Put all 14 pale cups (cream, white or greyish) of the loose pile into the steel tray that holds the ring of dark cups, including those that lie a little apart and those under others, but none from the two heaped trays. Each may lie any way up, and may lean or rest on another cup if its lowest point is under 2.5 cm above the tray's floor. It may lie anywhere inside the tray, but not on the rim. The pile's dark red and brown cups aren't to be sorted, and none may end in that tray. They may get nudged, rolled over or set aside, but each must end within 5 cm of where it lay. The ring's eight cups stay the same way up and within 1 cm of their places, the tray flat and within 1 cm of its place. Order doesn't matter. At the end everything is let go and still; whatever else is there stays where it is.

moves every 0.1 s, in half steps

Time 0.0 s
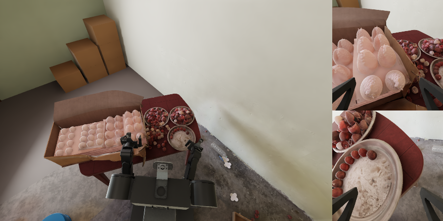C551 R561785391507562578584539461099e543784284 L440730381504536593600500495099e422780297

R501478510488490497460
R498458522477478492460
R505428546485474487463e592486588
R504428550485474485484e597478593
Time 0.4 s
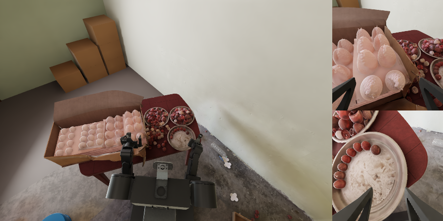C551 R560779393499575566590530467049e552782294 L440730381504536593600500495099e422780297

R491450543479472485500
R479462544479474487500
R477474548477474488500
R479482546473474488500e759342622
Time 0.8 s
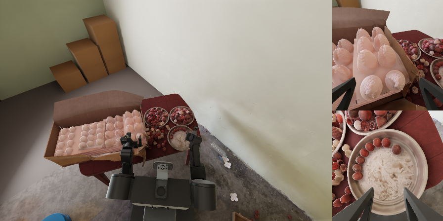C551 R550771400485584552594528481047e571772312 L440730381504536593600500495099e422780297

R507490540470470466500e714322627
R497486548474472470500
R461492547473472486500
R467504542471476486500e509388596
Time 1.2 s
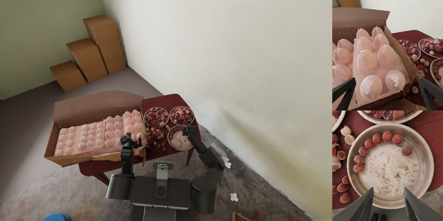C551 R544768407487593535599515498047e595746333 L440730381504536593600500495099e422780297

R485500547475480482500
R492496553477480482500
R477502548473480488500e465402579
R463504547473478486500e446402580
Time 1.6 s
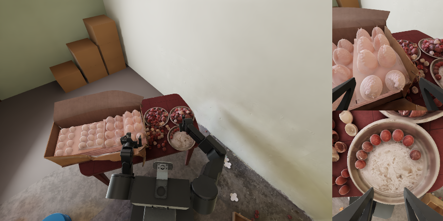C551 R537769414491599510598507516047e592725350 L440730381504536593600500495099e422780297

R456502555495482490500
R452506560512488497500
R451518544512490501500
R447520544514490501500e456482527
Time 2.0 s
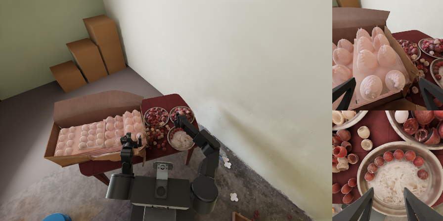C551 R526770424490598516596505527047e582720358 L440730381504536593600500495099e422780297

R443522542516488503500e456482525
R447516546518488499500
R466504534512494501500
R464510531512492501500
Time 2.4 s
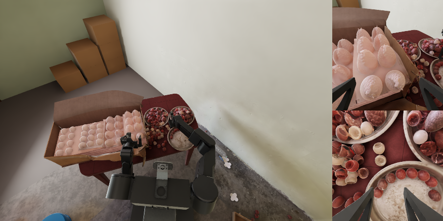C551 R516774430486596525594504535047e574719361 L440730381504536593600500495099e422780297

R459516541518490503500
R451526538516490501500
R462524523510492499500
R479534514504496500500
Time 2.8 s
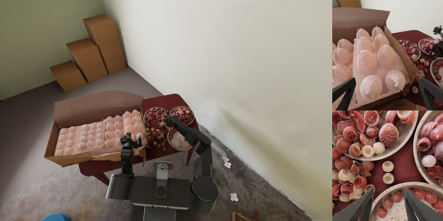C551 R507775437482592535591502542047e568720363 L440730381504536593600500495099e422780297

R491540513504498500500
R490546507
R486542501
R486532503500498498500
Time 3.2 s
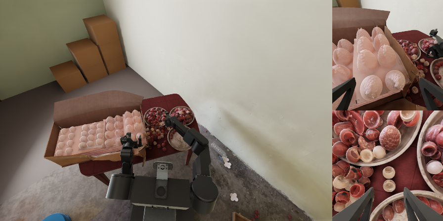C551 R505780439481591537590501543047e564721363 L440730381504536593600500495099e422780297

R490526505
R494528502500500498500
R494530502500500498500
R490530499500498498500
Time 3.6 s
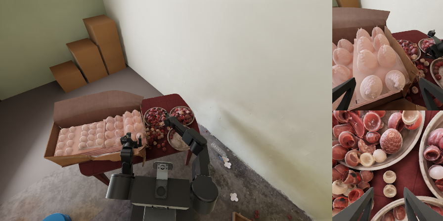C551 R504782441481590538590501543047e562722364 L440730381504536593600500495099e422780297

R492528499
R496522496
R500518496
R500516496
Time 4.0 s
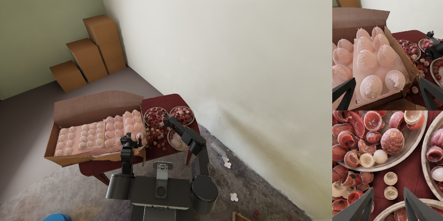C551 R503783441481590538590500544047e560722364 L440730381504536593600500495099e422780297

R500516496
R500516496
R498512496
R496506498
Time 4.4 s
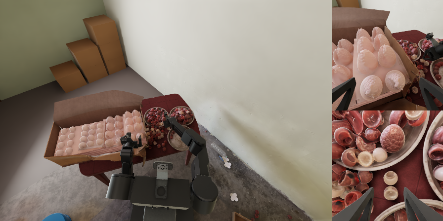C551 R504785441482591538590500543047e560723364 L440730381504536593600500495099e422780297

hold
hold
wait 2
R504502502
R510504503
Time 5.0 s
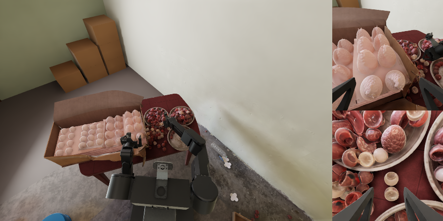C551 R503785441481591538590500544047e559723364 L440730381504536593600500495099e422780297

R508510503
R508514503
R504518504
R498520502
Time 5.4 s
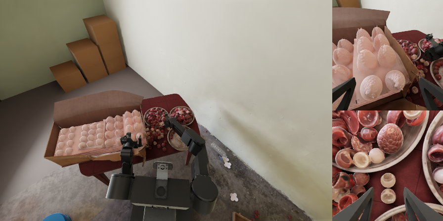C551 R504788442482591538590500544047e559723364 L440730381504536593600500495099e422780297

R496518500
R498518500
R500518502
R500518502
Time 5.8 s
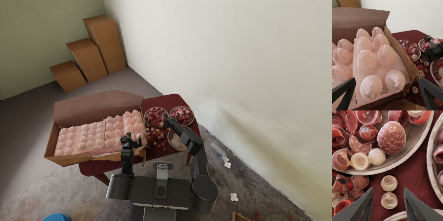C551 R504790443481591538590500544047e557724364 L440730381504536593600500495099e422780297

R500516500
R502516500
R500518502
R500518502
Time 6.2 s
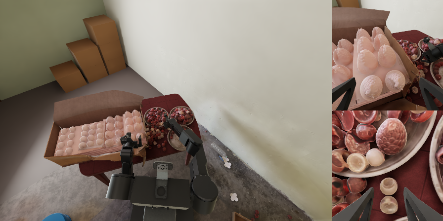C551 R503793443481591538590500544047e554724364 L440730381504536593600500495099e422780297

R500518502
R500518502
R502518502
R500520500
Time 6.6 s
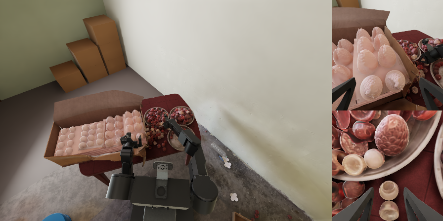C551 R503796444481591538590500544047e551725364 L440730381504536593600500495099e422780297

R500520500
R500516500
R502510500
R502504500
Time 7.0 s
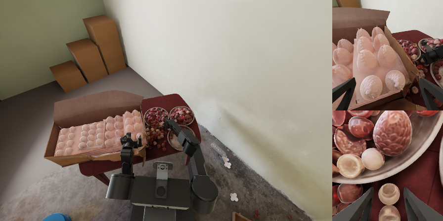C551 R503798444482591538590500544047e549725364 L440730381504536593600500495099e422780297

hold
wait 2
R500502500500500500495
R500502500500500502495
R500500498500500500492
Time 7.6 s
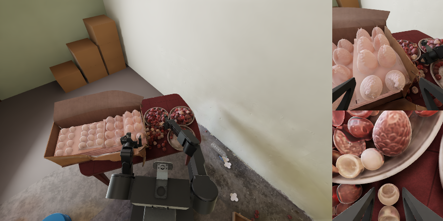C551 R503798444481591538590500544043e549725364 L440730381504536593600500495099e422780297

R500500498500500500492
R498500500500498502492
R502500500500500500492
R502498500500500500492
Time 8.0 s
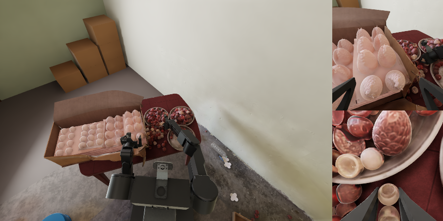C551 R503799444482591538590500544030e549725364 L440730381504536593600500495099e422780297

R500498500500498500492
R504500502500500500492
R504500502500502500495
R502500500500500500506
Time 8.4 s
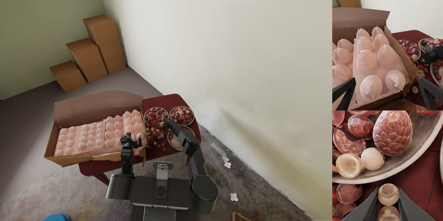C551 R503799444481591538590500544029e549725364 L440730381504536593600500495099e422780297

R500486506
R503472512
R503442514
R503418516
